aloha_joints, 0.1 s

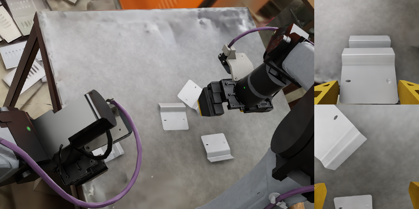R joints -37 108 70 -47 0 -39, 281 -524 42, 7 -5 -100, 4 -100 6, 86. L joints -68 128 88 -10 1 1, 211 -212 44, 23 -60 -76, -93 -36 0, 59. Camera -5 1 714, 36 -45 -82, -18 -89 41
[-1.185, 2.239, 1.538, -0.169, 0.016, 0.016, 0.64, -0.651, 1.891, 1.229, -0.824, 0.003, -0.688, 0.93]

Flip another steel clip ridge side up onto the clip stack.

[-1.184, 2.241, 1.540, -0.156, 0.017, 0.010, 0.57, -0.651, 1.891, 1.229, -0.824, 0.003, -0.688, 0.94]
